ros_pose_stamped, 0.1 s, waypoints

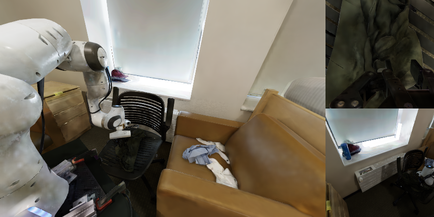R 406 253 -253, -6 -7 -100, -83 56 1, 35. Camera 98 -358 458, 70 52 -48, 62 -78 7
pose: {position: {x: 0.4065, y: 0.2528, z: -0.2530}, orientation: {x: 0.467, y: -0.883, z: 0.017, w: 0.042}}
gripper: {position: 0.0347}

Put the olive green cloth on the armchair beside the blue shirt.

pose: {position: {x: 0.4126, y: 0.2589, z: -0.2783}, orientation: {x: 0.464, y: -0.886, z: 0.007, w: 0.018}}
gripper: {position: 0.0346}
